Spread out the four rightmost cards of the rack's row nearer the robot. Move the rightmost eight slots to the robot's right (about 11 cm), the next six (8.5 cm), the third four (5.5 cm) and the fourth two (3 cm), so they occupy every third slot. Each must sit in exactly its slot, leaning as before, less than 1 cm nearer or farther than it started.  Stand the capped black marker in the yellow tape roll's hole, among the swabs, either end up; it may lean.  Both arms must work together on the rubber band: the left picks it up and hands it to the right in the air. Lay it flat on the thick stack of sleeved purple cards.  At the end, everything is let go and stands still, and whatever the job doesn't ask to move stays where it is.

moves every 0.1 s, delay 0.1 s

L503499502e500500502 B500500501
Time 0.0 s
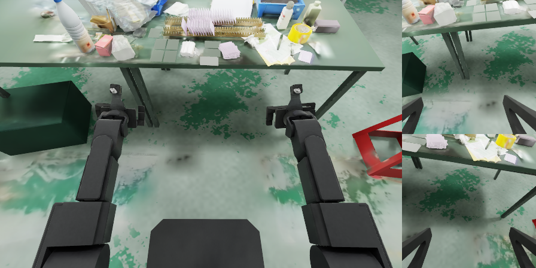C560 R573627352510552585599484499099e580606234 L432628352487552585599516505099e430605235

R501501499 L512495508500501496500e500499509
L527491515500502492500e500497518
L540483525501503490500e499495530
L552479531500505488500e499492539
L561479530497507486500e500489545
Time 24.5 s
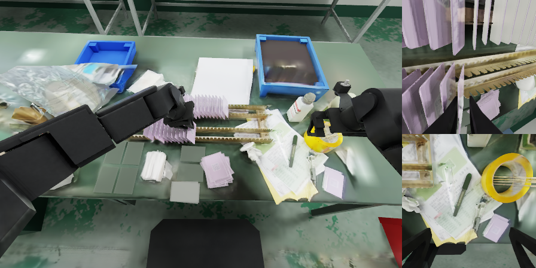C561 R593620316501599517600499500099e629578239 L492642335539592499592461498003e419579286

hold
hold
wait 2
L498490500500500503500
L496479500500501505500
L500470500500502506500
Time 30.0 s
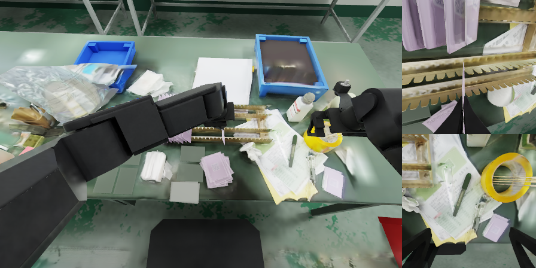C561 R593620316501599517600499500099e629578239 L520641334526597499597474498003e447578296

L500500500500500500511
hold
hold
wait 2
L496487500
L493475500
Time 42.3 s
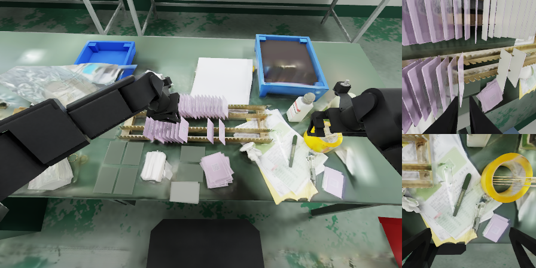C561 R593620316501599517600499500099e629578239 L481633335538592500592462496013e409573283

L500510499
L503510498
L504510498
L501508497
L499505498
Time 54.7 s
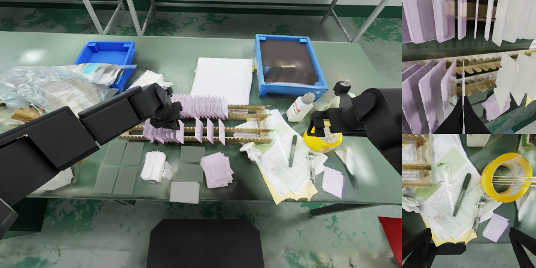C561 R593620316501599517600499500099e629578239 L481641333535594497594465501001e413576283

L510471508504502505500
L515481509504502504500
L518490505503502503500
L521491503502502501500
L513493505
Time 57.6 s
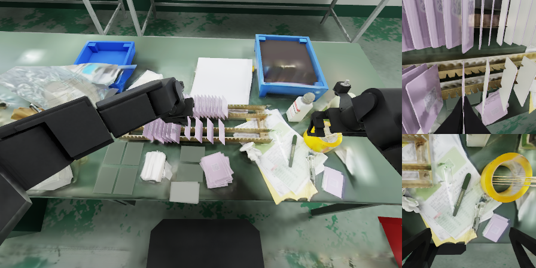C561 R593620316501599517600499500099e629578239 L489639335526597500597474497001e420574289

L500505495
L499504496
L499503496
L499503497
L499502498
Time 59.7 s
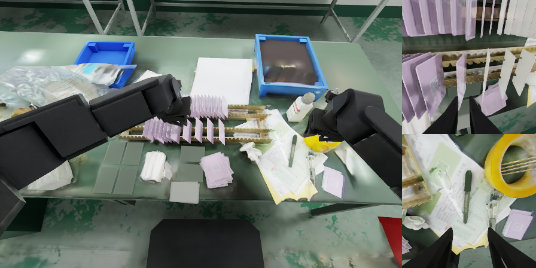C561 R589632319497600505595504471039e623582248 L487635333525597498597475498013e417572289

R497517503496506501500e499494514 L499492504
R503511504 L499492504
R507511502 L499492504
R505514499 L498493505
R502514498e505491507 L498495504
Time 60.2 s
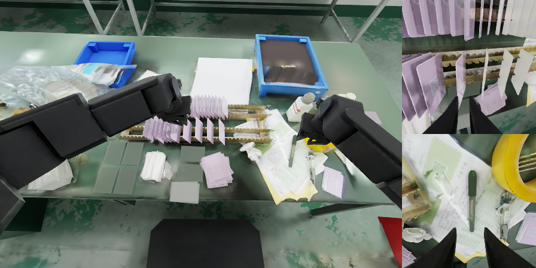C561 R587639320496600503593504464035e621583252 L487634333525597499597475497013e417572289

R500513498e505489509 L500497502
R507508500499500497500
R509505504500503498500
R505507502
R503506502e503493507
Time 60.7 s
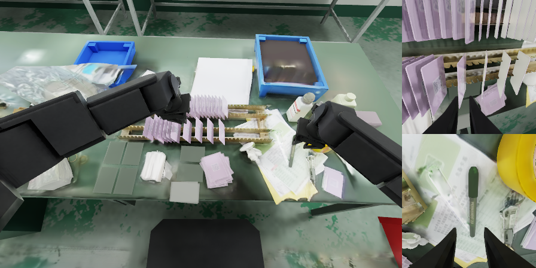C561 R586645319496600501593504464035e621581254 L486633334525597500597475497013e417571290

R501503502e503493507
R505500501
R508499502
R507499502
R506499502
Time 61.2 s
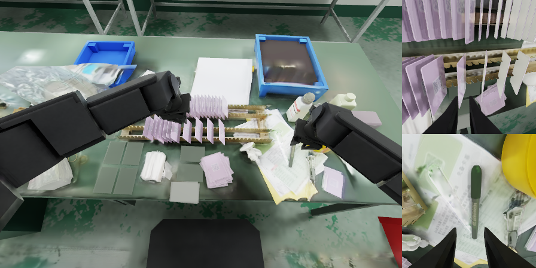C561 R585646319495600500593505464035e621580256 L486632334525597500597475497013e417571290

R505499502
R503499501
hold
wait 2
R502510501
R503518502
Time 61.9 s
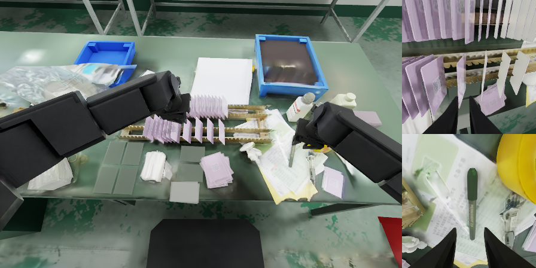C561 R587647320496600501593504463035e621580256 L486632334525597500597475497013e417571290

R501517499
R496517498
R493517498
R494517496499500501500
R493515495e496503502
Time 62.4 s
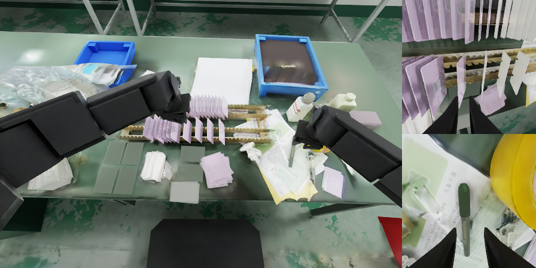C561 R590652322499600503593502463035e620581256 L486632334525597500597475497013e417571290

R492514494e497503501
R494513493497499501500
R494511496
R492511497
R490511497
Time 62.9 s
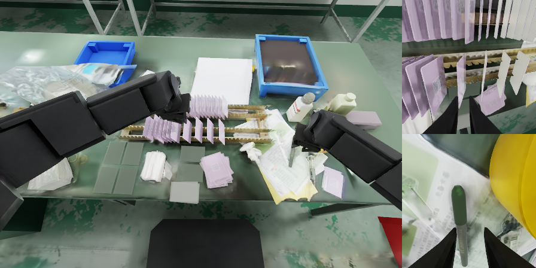C561 R590656321499600502592502462035e619582257 L486632334525597500597475497013e417571290

R491509496
R492506496
R492505496
R492505496
R492505496
R492505496
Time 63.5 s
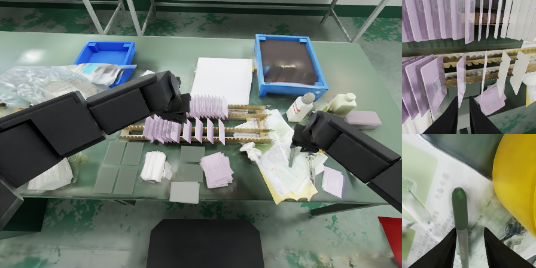C561 R590658322498600502592502462035e619583257 L486632334525597500597475497013e417571290

R493504497
R496502498
R498502497
R499502498
R499501498
R499501498
R499501498
R499501498
R499501498
hold
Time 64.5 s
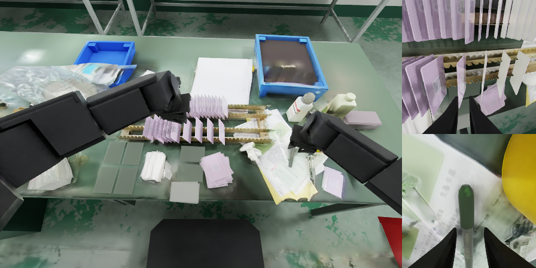C561 R588658321497600501593503462035e618583257 L486632334525597500597475497013e417571290

hold
hold
R500500500500500501474 L485501496499504502500
R500500500501500501474 L470501493499508503500
R501499501501500500486 L465501496500506504500
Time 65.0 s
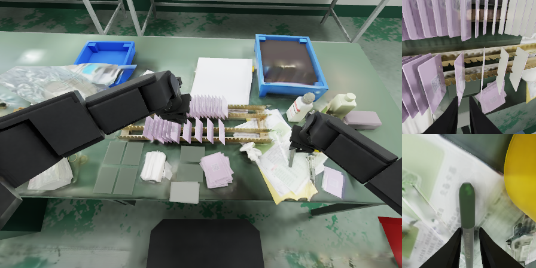C561 R588659321497600501593504463008e618583257 L484632333525597497596475491013e414570289

L462503494499506505508
L466502491499510505508
L469502493499507505505
R501488500 L465502494499506505500e480480496
R502476499 L465502492499509505500e480478496
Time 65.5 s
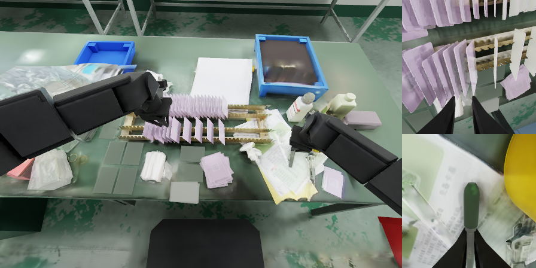C561 R587658321496600500593504462008e619583256 L469632330519598492595479478021e403563285

R500474502 L466501494500507505500
R505468507508497498500 L465503493500506505507
R506462509512497497500 L465503490499509505507
R504466506511497498500 L468502492499507505500
R506472505512496498500 L465501495499506505505e485480495
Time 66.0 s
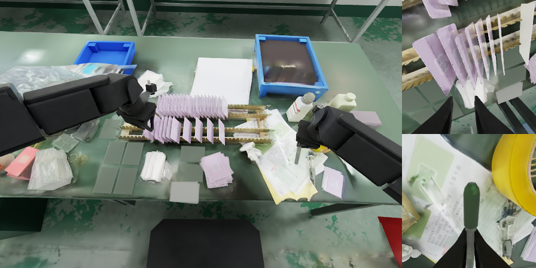C561 R589647321498600508593505464008e623579254 L455632327513599489593484466026e396556283

R506473505515495497500 L464502493499509505500e486479495
R507477502512497497500 L464502494499505505500
R507476503512497498500 L462504493499505505500
R506473507516496497500 L461505491498508506500
R507476503512497497500 L462504495499505506500
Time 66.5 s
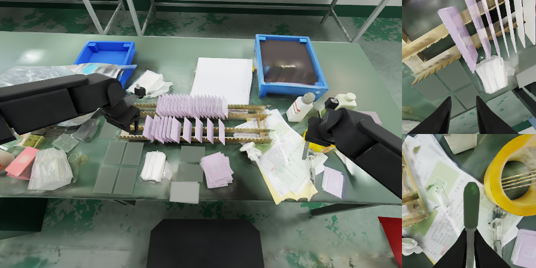C561 R592637322502595532595508471008e629576245 L442632322506599485585488449030e390548279

R506477503512496498500 L459503496500504506507
R507474507516496497500 L457503494499507506507e489482493
R508478502511497497500 L461504494499505506505e492483496
R508480505511496497500 L458503496499504507505
R509478511516496497500 L458503493498507506500
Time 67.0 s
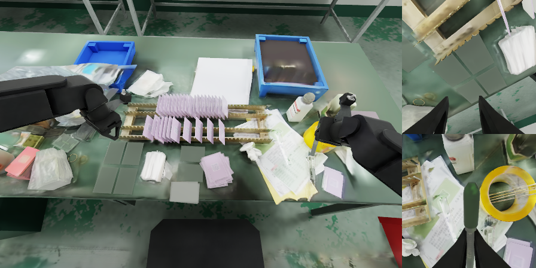C561 R595629324503586551597509479008e633573238 L428631320498599484578492438039e385542276

R510483506512498497500 L461504494499504506500
R511487506511498497500 L458503494499504506500
R511484513515496497500 L458502493499508505500
R513488509511498497500 L461502495499504505500
R518493510510499496500 L458502494499503506507
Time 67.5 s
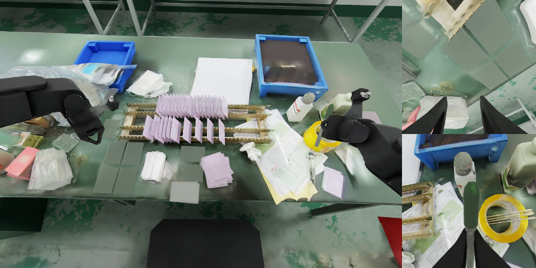C561 R599623328503573569599509486008e634572232 L412632316490598483569495428040e382538272

R519494516514497496500 L457503493499507506507
R522499511510500496500 L462503493499504506505
R526502512509500495500 L460508493499503506500
R524499518514498495500 L461512492499507505500
R524501513509501496500e497504496 L467510493499503505500
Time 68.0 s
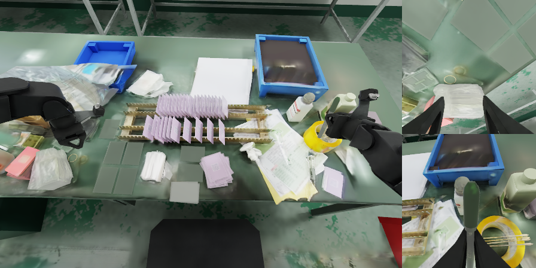C561 R603620335500553585600508496008e634572229 L399634315482597486557498418047e380536270

R523505510507501496500e496506497 L469513492498500505500
R516502513511499497500 L473517492498503504500
R518504512509500497500 L475519491498502504500
R516503508504501498500 L482514491498501504500
R513500509505501498500 L486515489497501503500
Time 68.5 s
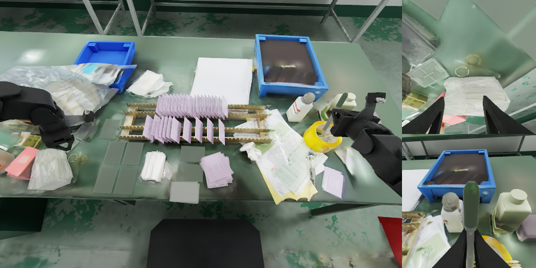C561 R611622339500542591600503498008e633574228 L389637315478597488554502416047e380536269

R510496511507500498500 L489517489497502502500
R511499510505500499500 L488517489497501503500
R511496511506500499500 L491516490497501502500
R511494512506501498500 L492515491497502502500
R509493513505501498500 L491515491497501503500
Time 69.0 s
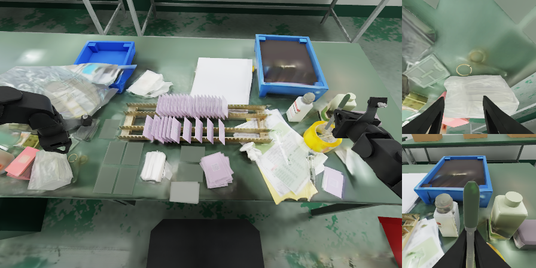C561 R613623340499534594600502500008e633575228 L386640314477597488552502415047e380537270

R508493513506500499500 L492516490497501502500
R507493512505500499500 L493515490497501502500
R507496509 L494511491497501502500
R504494508 L495509492497501502500
R502493508 L496509492497500502500
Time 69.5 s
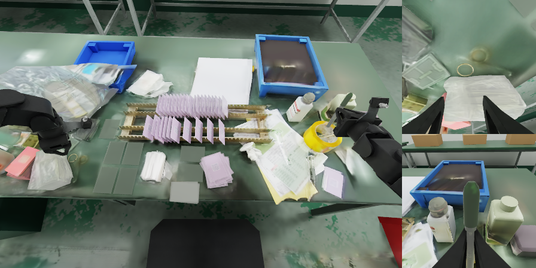C561 R615623342499530595600501501008e632575229 L385642313476596488551502414047e381539271

R502492508 L496509493
R502493507 L497509493
R501494505 L497506493
R501498502 L498503496
R501499502 L499501499
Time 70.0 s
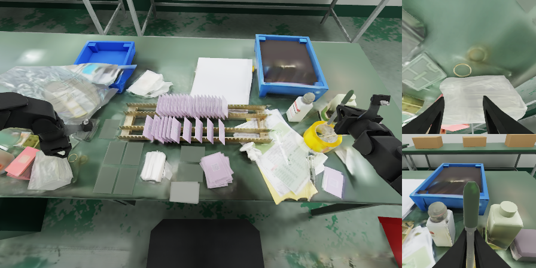C561 R615622344499528596600501501008e632575230 L384644312475596486551501414047e381540271

hold
hold
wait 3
R499509499
R499519498
R500527497
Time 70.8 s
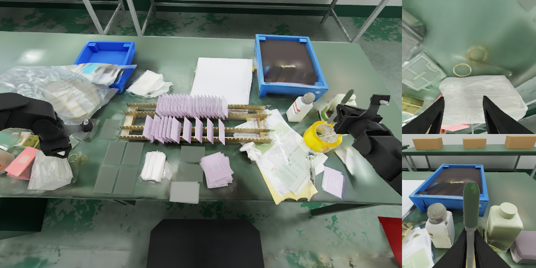C561 R616623344499527596600500501008e632576230 L384645312475596485551501414047e381540271

R500529497
R501525497
R502522497
R502519496
R501517496
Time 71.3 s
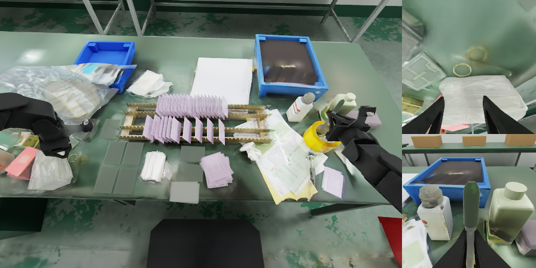C561 R616633343500527596600501500008e628581232 L384645312475596485551500414047e381540271

R500516496
R500515497
R500510498
R500505498
R499501499500500499528
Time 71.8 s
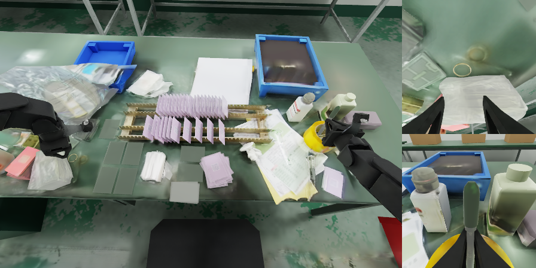C561 R616639342500528596600501500008e626583233 L384645312475596485551500414047e381540271

R499501499500500499528
R498501499500500500517
R498501500
R498501499
hold
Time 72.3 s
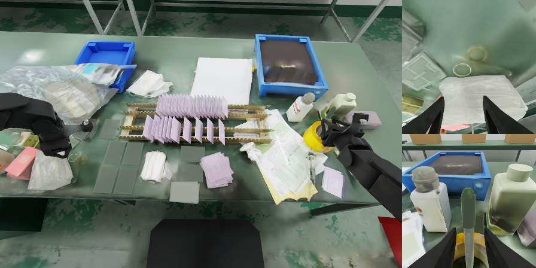C561 R616639342500528596600500500036e627582232 L384645312474596485551500414047e381540271

hold
R499495490
R499491483
R497489478
R503492484
R503491489
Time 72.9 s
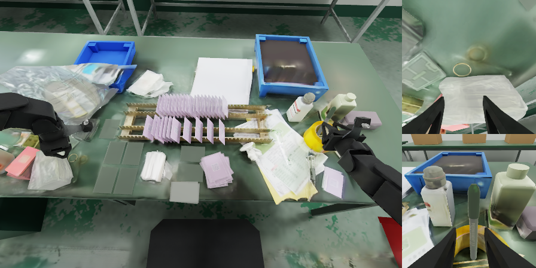C561 R614637337500528596600500500036e628581228 L384645312474596485551500414047e381540271

R502491489
R502493487
R502494488
R502493491
R502493490
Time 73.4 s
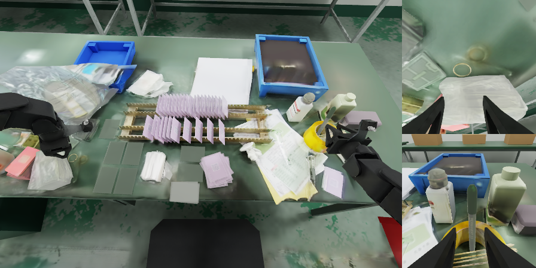C561 R614635333500527596600500500036e630579224 L384645312474596485551500414047e381540271

R503493490
R503494490e502496488
R502495494e501498491
R501498496
R499499497
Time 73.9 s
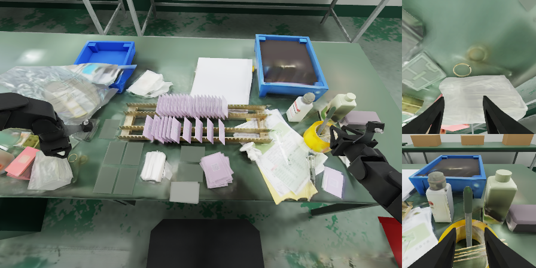C561 R616633331501527596600500499036e631578222 L384645312474596485551500414047e381540271

R499499497
R499499497
R499499497
R500499497
hold
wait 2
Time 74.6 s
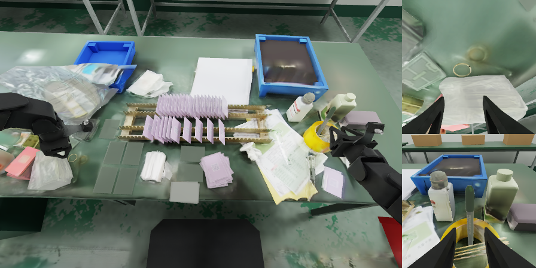C561 R615633330500527596600500499036e631578221 L384645312474596485551500414047e382541272

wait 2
L499511500
L497520501501501499500
L497520499
L496515498
L495512500
L496511499
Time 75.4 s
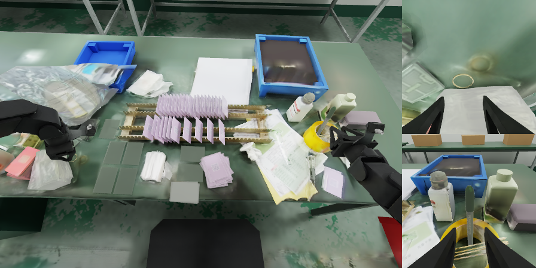C561 R615633330500527596600500499036e631578221 L383653312475596486550501413047e384544274

L497509498
L497507499
L497507500
L498508499
L498507499
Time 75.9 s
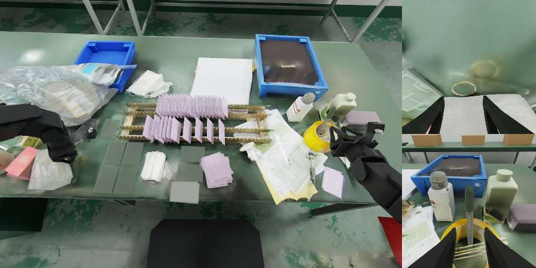C561 R615633330500527596600500499036e631578221 L382656311475596486550501414047e386547275

L498506498
L498503499
hold
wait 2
L499502500
L499504500
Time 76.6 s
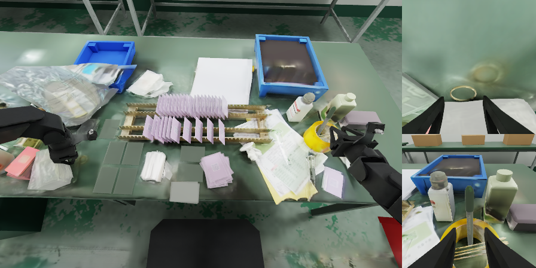C561 R615633330500527596600500499036e631578221 L381658311475596486550501413047e387548275

L498506499
L498506498
L498504498
L498504498
L498504497
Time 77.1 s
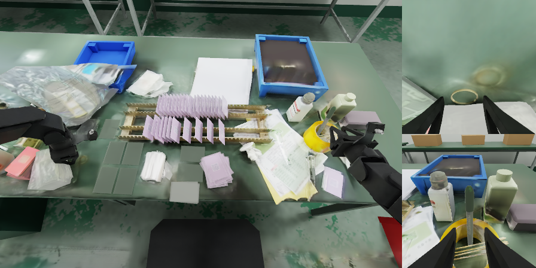C561 R615633330500527596600500499036e631578221 L381659311476596486550500413048e387549276

L498504497
L498504497
L498504497
L498504497
L498504497
L498504497
L498504497
L498504498
L498504497
L498504497
L498504497500500501477
L498504497500500501477
L498504497500500501487
L498504497
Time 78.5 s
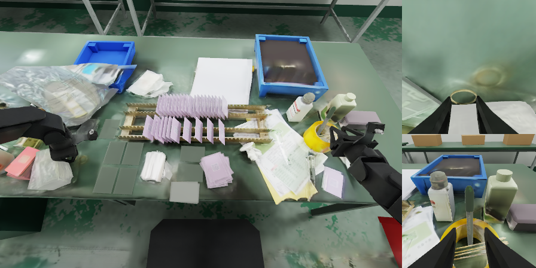C561 R615633330500527596600500499036e631578221 L381659312476596486550500413030e387549276

L498504497499499501495
L498504497499499501495
L498504497500499501505
L498504497
R485497496497496506500 L503501500
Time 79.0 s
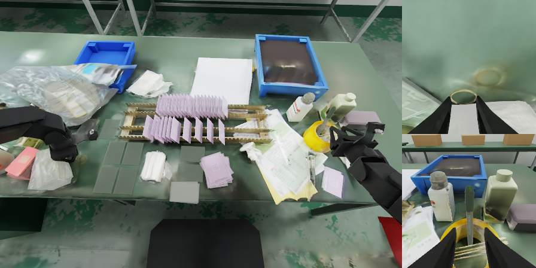C561 R615633330500527596600500500036e631578221 L381659312475596486550500413030e387549276

R471494492494493511500 L507499503
R474491493496494509500 L509498505
R472490493496494509500 L514487508
R469491492493494512500 L518476511
R473491493495494509500 L519476512501501497500
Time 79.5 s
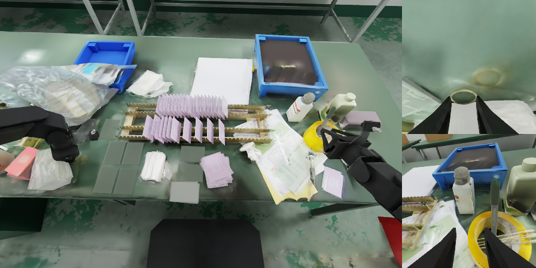C561 R603632326486537592598516509036e632575219 L383658311472595483551500414030e387549276

R474489494497494509500 L520468516504501495500
R472491493495494511500 L518463512504500494500
R473492492495494509500 L519464509504501493500
R474491493495495509506 L525467509505502490500
R473493492494494510506e498503497 L532468506506503487500
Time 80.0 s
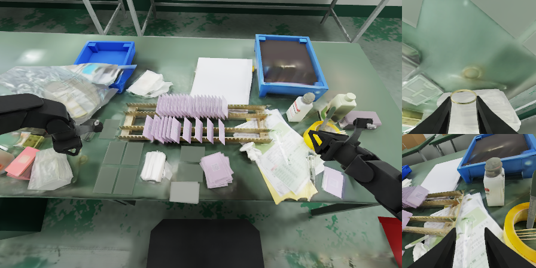C561 R589627322469542585592535517038e633573218 L393646314480597485548497413030e383542273

R470492492495493510500e497505497 L532467504506504486500
R472492493495495511500 L533466504506503485500
R468492492495495512500 L534466505506503486500
R468492493495495512500 L533467504506504486500
R466492493494494512500 L534469504506504485500
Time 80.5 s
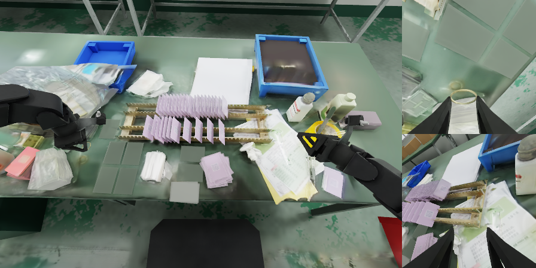C561 R578624318454545577584550521041e633574218 L407637313499600491543492410030e379537269

R465491493494493512500 L534470503506503485500
R467491494495494511500 L530472503506503487500
R466488497496494512500 L531474502506504487500
R463487496495493513500 L534475502506503485500
R468488498497494511500 L530478501505503487500
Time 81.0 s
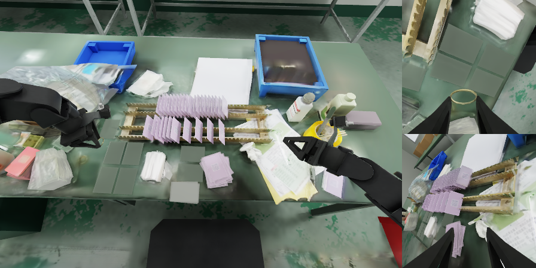C561 R562622311436544563569569522041e631577219 L425628313525597498535489407030e377535265

R467488497496494511505 L530482498505503487500
R465488496494493513505 L534484497505503485500
R468487498496494511500e487516505 L528487495504504488500
R468488497496495511500e486517504 L529491493503504488500
R464486496495494514500 L536491494504504485500
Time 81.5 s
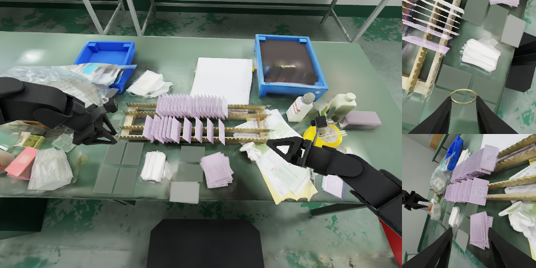C561 R547619307422537551553582521045e628582221 L439622313546589504528489405030e377536265

R471488498497495511500 L530492494504504488500
R470489499496495510500 L534492494503505488500
R465488495494493512500 L540490496505505485500
R467487498496494511500 L536491495504505488500
R466488499496494511500 L535492492503505488500
